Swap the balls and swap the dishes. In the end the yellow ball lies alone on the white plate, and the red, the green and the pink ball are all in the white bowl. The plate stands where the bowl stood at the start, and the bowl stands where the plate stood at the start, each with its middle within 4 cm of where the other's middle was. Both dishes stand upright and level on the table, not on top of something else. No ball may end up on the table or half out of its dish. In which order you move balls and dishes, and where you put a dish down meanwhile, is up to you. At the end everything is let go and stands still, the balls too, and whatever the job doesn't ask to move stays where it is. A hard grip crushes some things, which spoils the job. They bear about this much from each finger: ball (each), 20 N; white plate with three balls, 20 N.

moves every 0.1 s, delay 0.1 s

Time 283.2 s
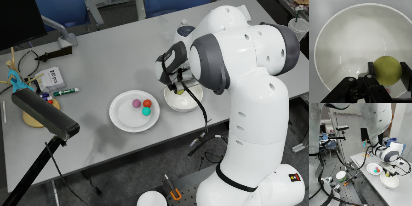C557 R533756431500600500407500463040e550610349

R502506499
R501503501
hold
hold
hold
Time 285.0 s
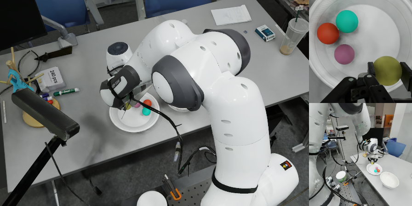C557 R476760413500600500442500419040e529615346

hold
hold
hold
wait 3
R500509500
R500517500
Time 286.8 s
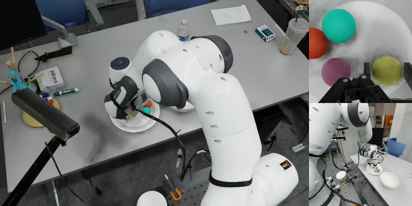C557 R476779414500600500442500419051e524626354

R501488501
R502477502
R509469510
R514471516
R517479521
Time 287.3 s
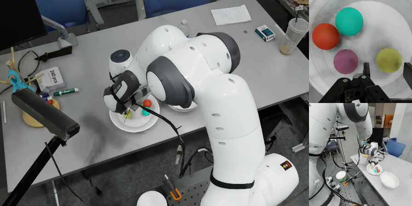C557 R478770417500600501441501419051e527622352

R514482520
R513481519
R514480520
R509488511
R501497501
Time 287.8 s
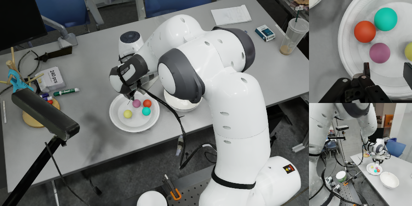C557 R486760428500600500441501419051e533618352

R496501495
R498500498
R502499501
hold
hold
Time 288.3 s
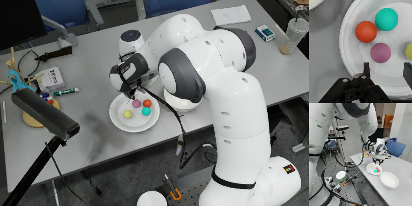C557 R486760428500600500441500419051e533619352

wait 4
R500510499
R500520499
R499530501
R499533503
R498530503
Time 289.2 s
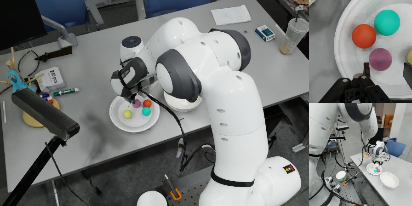C557 R486768427500600499442499419051e532622355

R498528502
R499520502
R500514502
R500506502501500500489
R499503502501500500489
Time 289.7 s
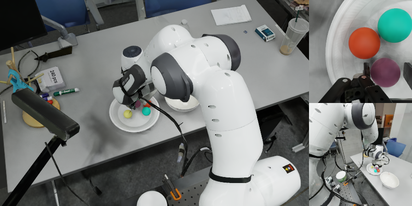C557 R485779427500600500442500419050e529629359

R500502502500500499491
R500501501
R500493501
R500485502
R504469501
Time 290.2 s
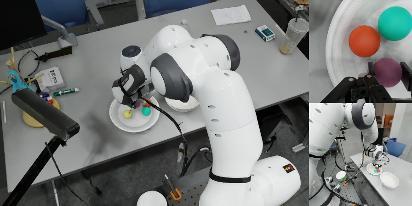C557 R485778427500600500442500419040e529628358

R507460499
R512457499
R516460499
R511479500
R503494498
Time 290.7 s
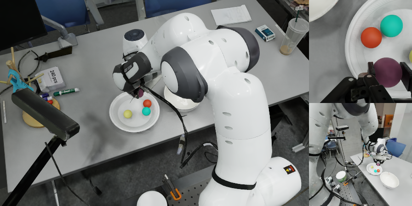C557 R490758428501600500442501419040e535617352

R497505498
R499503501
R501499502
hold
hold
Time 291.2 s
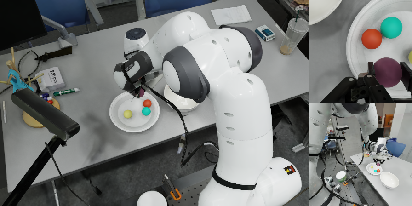C557 R490758428501600500442500419040e537616351

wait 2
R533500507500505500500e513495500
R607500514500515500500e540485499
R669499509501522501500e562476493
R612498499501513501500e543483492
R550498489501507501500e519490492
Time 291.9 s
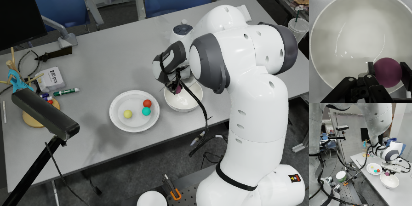C557 R537758431501600499425500434040e550611350

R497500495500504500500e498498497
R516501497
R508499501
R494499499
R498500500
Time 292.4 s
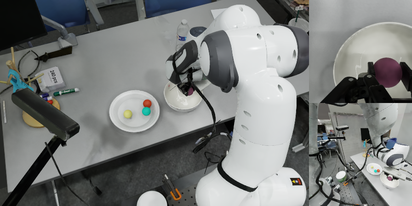C557 R543758429500600500422500437040e555609349

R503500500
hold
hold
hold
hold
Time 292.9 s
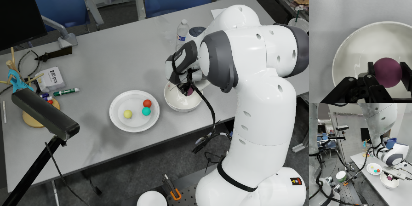C557 R543758429500600500422500437040e554609349

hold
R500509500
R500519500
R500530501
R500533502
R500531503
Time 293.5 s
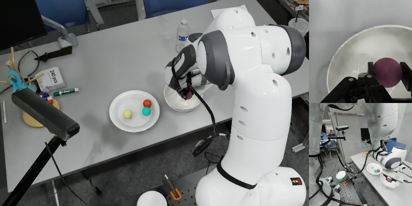C557 R543766428500600500422500437040e554613353

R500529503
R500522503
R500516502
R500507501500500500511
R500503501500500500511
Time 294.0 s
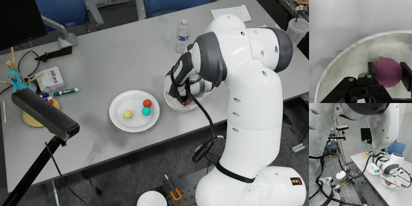C557 R543777429500600500422500437041e553620360

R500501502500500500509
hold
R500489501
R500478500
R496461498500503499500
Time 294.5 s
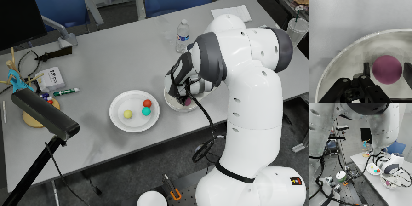C557 R543775429500600500422500437051e553619359

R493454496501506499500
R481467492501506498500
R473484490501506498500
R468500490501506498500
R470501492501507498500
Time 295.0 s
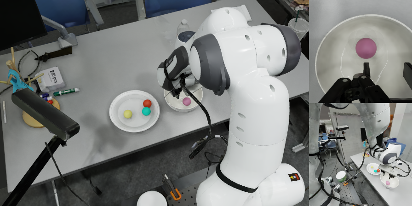C557 R534760427503600501416503445051e549610348

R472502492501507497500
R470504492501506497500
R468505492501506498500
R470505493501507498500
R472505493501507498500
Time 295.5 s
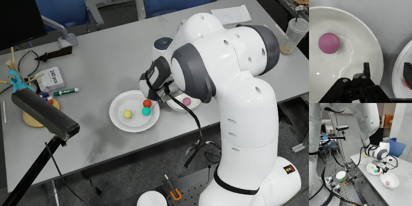C557 R518761422507600503410507456051e539611346

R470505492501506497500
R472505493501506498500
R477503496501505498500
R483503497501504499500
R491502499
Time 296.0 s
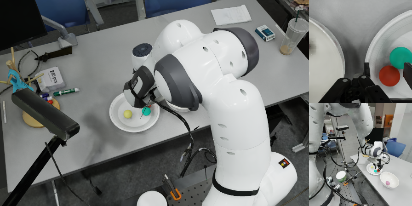C557 R503764418510599504407511466051e531613345

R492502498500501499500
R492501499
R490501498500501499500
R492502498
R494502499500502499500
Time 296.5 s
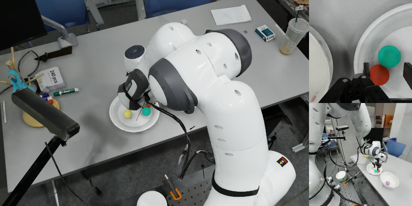C557 R499764417511599504406512468051e528614344

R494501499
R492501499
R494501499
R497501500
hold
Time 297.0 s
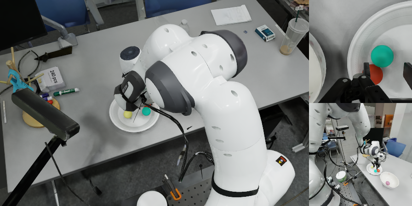C557 R496765416512599504406512470051e526615344

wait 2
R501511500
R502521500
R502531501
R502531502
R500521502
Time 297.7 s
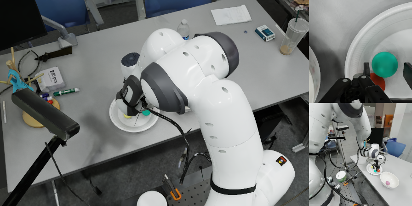C557 R497774416512599503406513470051e523620347

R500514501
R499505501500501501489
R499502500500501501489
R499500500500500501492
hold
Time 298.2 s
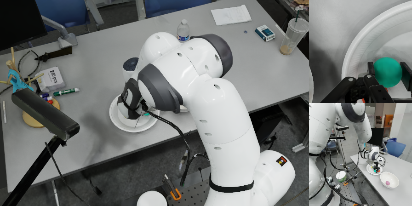C557 R497779417512599503405513470040e522623350

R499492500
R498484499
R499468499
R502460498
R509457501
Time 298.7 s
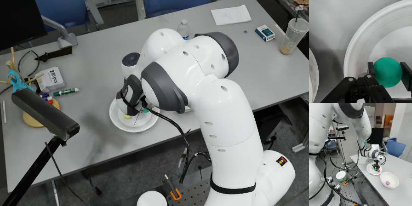C557 R496770417511599504405512470040e524619347

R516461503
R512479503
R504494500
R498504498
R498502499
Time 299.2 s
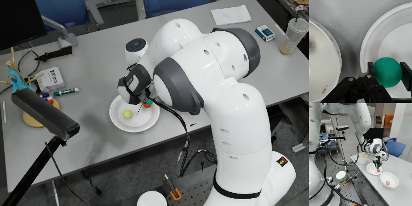C557 R500758418511599503405512470040e530610341

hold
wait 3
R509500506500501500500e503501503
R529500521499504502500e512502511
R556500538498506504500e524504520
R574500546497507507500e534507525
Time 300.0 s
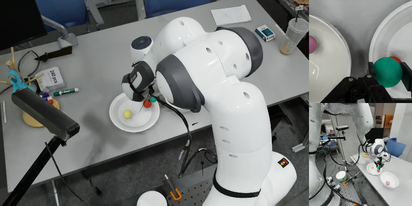C557 R508758423510599503404510474040e533611344

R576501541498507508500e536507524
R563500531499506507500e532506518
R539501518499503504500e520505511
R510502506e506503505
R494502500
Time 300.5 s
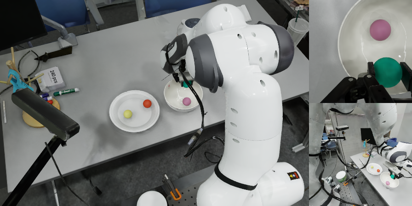C557 R541757439501600500401501484040e549613352

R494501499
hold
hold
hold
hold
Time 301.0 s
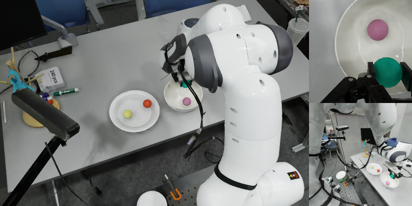C557 R540757439501600499401501484040e548614353

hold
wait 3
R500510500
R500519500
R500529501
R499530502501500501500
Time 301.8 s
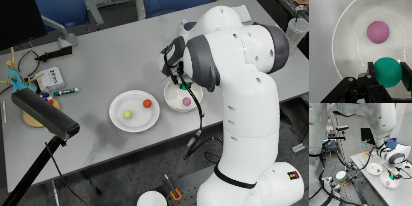C557 R540763439501600499401501484040e547616355

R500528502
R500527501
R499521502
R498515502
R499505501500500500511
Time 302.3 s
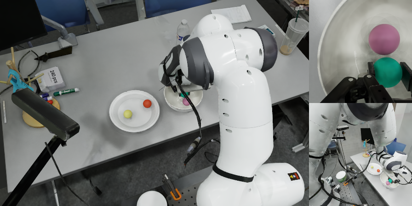C557 R540777439500600500401500484040e547624362

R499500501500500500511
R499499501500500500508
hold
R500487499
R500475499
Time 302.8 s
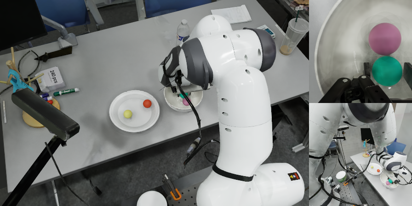C557 R540777439500600500401500484051e547625362

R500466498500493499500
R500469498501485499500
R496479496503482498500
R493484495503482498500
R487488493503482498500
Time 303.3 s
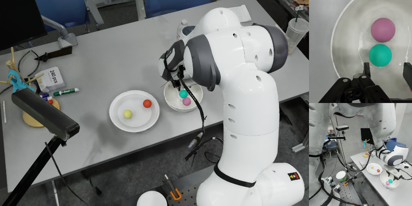C557 R539764439501600503407503463050e548616355

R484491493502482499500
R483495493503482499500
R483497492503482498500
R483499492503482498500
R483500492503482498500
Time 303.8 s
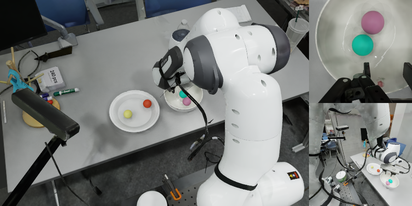C557 R530761436502600509425508434050e547613352

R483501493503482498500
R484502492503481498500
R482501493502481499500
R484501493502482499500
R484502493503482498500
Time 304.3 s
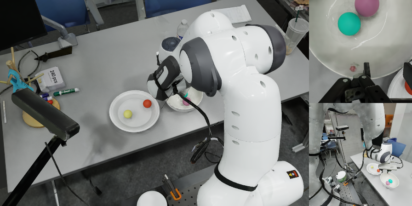C557 R520762432501599514453513413050e544613351

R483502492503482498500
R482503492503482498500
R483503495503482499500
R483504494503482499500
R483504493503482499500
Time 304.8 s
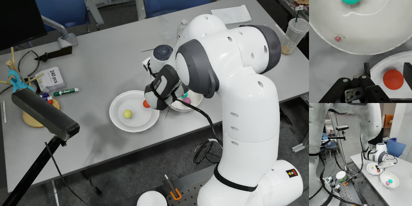C557 R511763429499598519486519403050e542613350

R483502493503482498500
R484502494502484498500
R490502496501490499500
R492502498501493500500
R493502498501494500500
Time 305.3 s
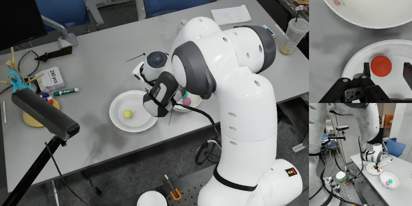C557 R503764426495597522513522403050e540614351

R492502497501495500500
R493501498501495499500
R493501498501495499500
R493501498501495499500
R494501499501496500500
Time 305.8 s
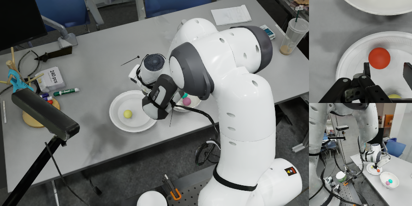C557 R499765424494597523523523405050e539614351

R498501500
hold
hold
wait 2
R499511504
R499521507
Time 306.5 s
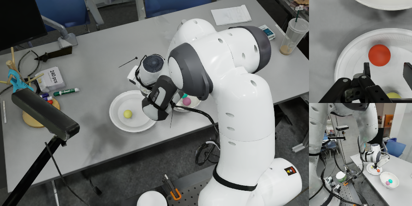C557 R498765424493597523525524406050e538616352

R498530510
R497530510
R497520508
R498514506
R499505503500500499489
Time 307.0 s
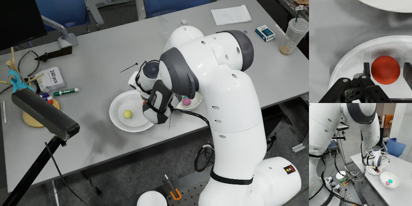C557 R498778428493597523525524406050e534625358

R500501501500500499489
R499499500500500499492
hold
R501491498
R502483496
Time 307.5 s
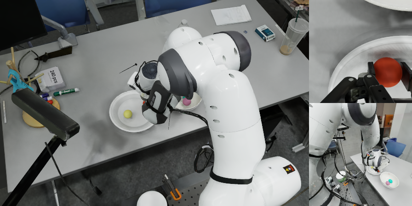C557 R497779428494597523525524406040e534625358

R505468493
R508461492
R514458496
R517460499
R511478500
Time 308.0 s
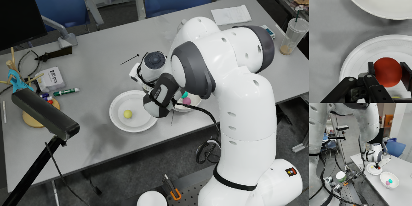C557 R501761427494597524525524406040e541614351

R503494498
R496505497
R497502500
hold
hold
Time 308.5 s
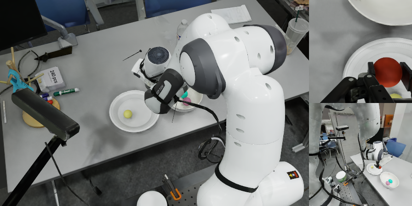C557 R503758427494597523525524406040e545611349

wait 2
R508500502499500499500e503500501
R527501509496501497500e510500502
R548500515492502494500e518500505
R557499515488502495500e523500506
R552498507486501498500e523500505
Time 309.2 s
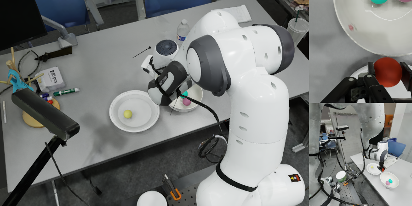C557 R517758430500599515524514404040e549610349

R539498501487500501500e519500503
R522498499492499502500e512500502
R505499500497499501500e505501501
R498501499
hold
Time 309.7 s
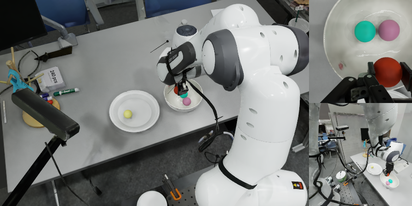C557 R532757431500600500525500403040e556610350

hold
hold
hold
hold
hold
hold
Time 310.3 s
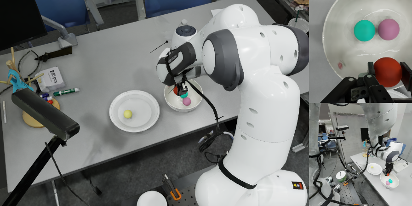C557 R532758431500600500525500403040e556611351

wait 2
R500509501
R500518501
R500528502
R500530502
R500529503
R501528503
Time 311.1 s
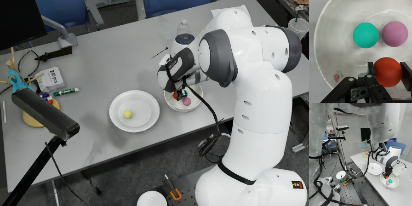C557 R532769431500600500525500403040e556617357

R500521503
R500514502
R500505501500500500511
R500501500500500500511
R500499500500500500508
